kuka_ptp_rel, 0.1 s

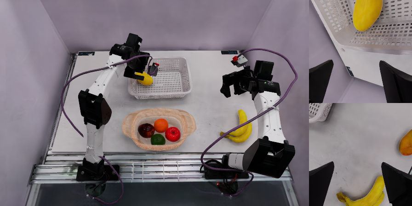R joints -15 75 70 -42 -28 -27, 340 -325 217, 69 30 -65, 41 -91 1, 83. L joints -23 124 128 -66 2 85, 490 130 194, 41 -22 -89, -85 27 -46, 84. Camera -172 19 959, 50 1 -86, -1 -100 -2

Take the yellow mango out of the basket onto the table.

R: PTP_REL {A1 0.21, A2 -0.09, A3 -0.01, A4 -0.05, A5 -0.10, A6 0.02}
R: GRIP(84.0)
L: PTP_REL {A1 -0.61, A2 2.30, A3 2.94, A4 -0.89, A5 -0.95, A6 2.22}
L: GRIP(84.0)
